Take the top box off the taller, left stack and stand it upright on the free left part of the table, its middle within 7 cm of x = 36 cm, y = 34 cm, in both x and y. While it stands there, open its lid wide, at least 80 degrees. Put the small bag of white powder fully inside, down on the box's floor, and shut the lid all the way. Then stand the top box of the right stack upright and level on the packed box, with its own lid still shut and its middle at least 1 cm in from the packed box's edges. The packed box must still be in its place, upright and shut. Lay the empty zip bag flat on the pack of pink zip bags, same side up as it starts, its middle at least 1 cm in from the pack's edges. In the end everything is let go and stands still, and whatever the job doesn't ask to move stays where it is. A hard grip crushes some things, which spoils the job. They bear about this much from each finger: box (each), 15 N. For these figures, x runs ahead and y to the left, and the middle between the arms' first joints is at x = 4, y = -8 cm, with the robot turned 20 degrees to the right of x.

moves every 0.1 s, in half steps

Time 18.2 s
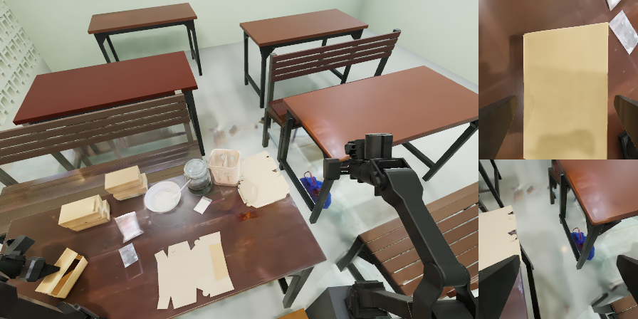C548 R580646374496566575600501505086 L344691311540589524591464479085

L509492499511498537500
L512492496509500538500
L514492497509500538500
L514496497510498539500
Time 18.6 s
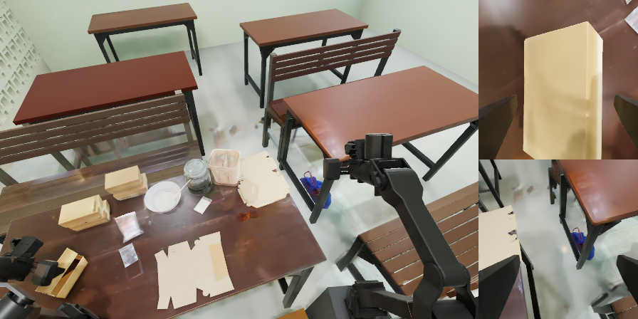C548 R580646374496566575600501505086 L346690310516594530597491478085

L514498497510498539500
L516500498509500538500
L516498498509500538500
L516500498509500538496
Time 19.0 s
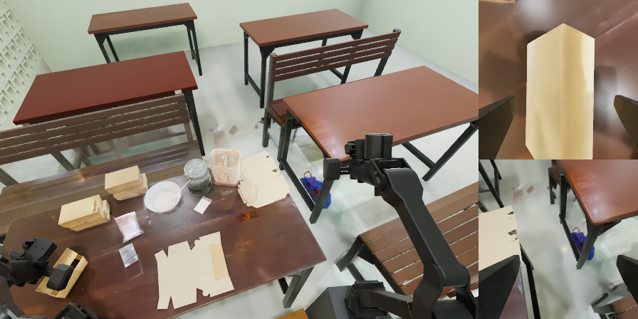C548 R580646374496566575600501505086 L350689310491593536596518478084

L514500497510498539500
L512502498510498539495
L509502499510498539500
L504504500509500538495
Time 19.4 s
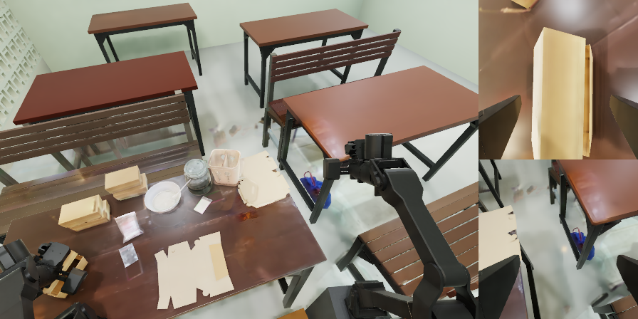C548 R580646374496566575600501505086 L352690309466585542587545480077

L501508498509500538495
L496510500509498536495
L493510501509498536495
L491502501509498527495
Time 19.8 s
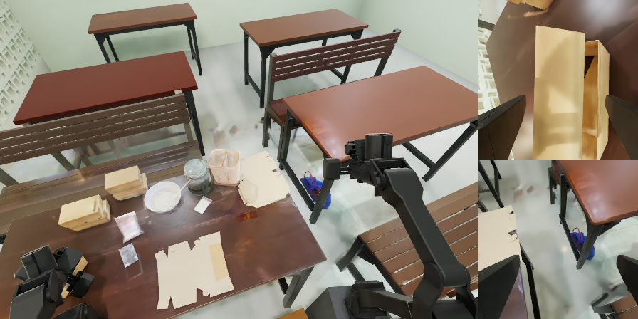C548 R580646374496566575600501505086 L351692309446571546573566484067

L491500501505500519495
L496498500503500508495
L500500500499500502495
L500500500498500499495
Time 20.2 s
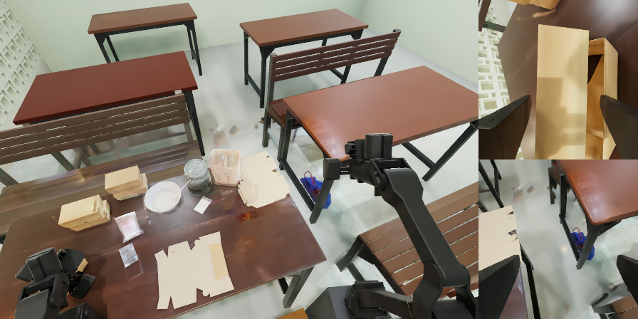C548 R580646374496566575600501505086 L350691309443567547569570484059

L500500500500500500495
L500500500500500500495
L502502501500500500495
L500500500500500500495
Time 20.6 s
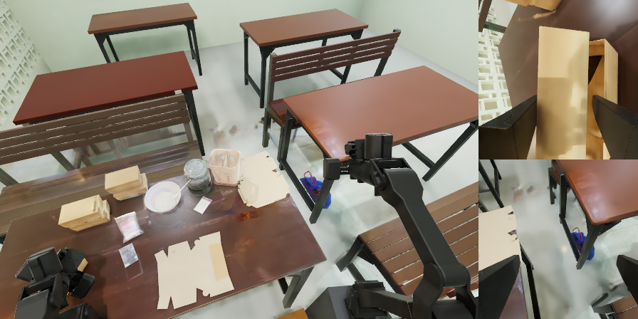C548 R580646374496566575600501505086 L350691310442567547569571485047

L498498499500500500495
L500500500500500500495
L500500500500500500495
L500500500500500500495
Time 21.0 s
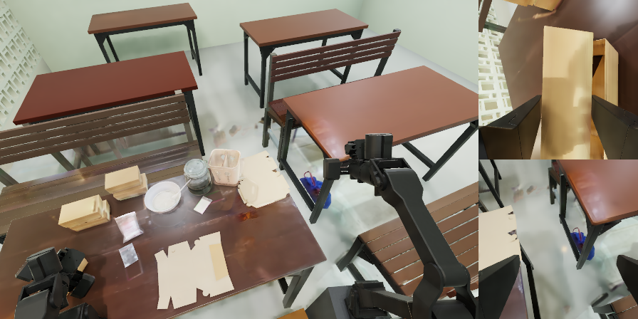C548 R580646374496566575600501505086 L350691309442567547569571485038

L500500500500500500495
L502500501502500501495
L500500500500500500495
L498500499500500500495
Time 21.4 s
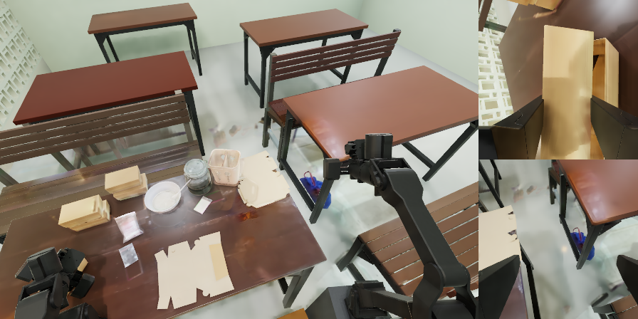C548 R580646374496566575600501505086 L350691309442567547569571485035

L496496500499500493508
L495492502495500485500
L490480504494500476500
L488482502493500469500
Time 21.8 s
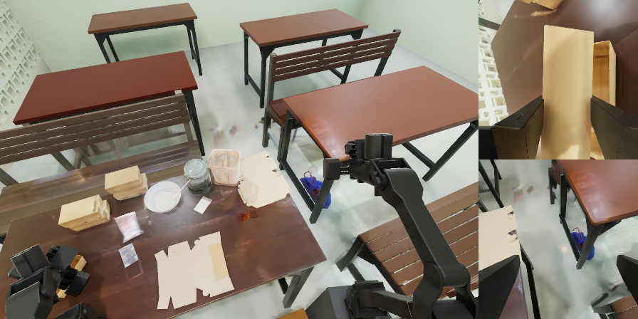C548 R580646374496566575600501505086 L348688310450574545577562484035

L486480503494502467500
L485482505492502467500
L483484504493502465500
L483486504493500465500
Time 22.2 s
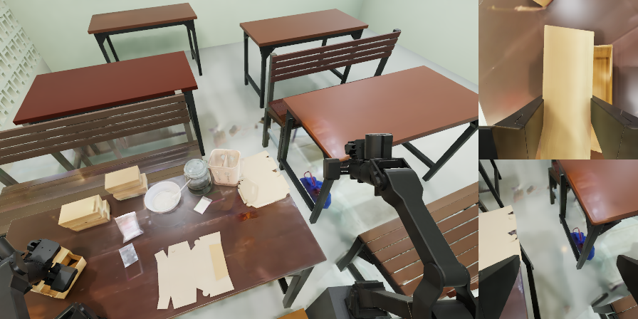C548 R580646374496566575600501505086 L345686310471587540590539480035

L483490504493500465500
L483490506491502464500
L481492503491500464500
L481492503493500465500
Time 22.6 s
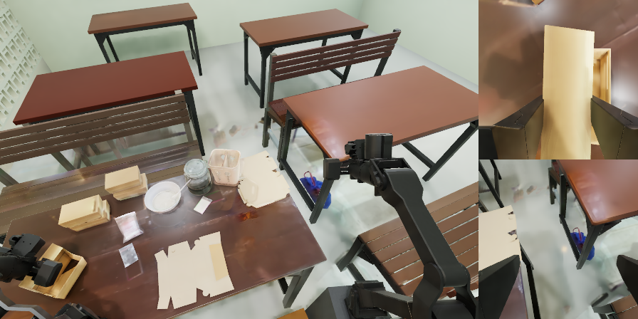C548 R580646374496566575600501505086 L342684311494594534597514479035

L481494503493500465500
L481494505493502465500
L481494505491502464500
L481496503491500464500
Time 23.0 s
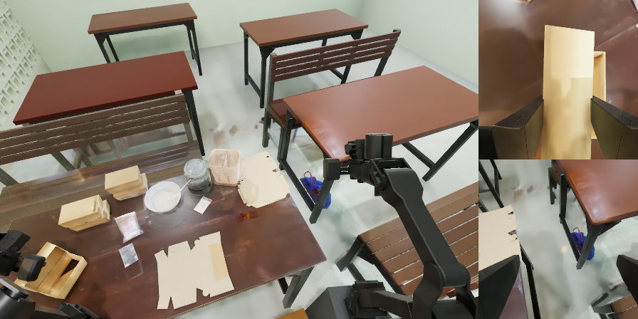C548 R580646374496566575600501505086 L338683312518594529597488478035

L481498505493500465500
L481498505493500465500
L483500504495500470500
L487500501494500476500
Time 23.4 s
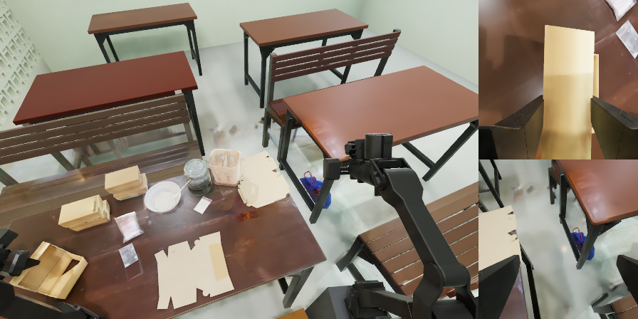C548 R580646374496566575600501505086 L334683313539589524592466480035

L493500501496500488500
L497498503
hold
hold
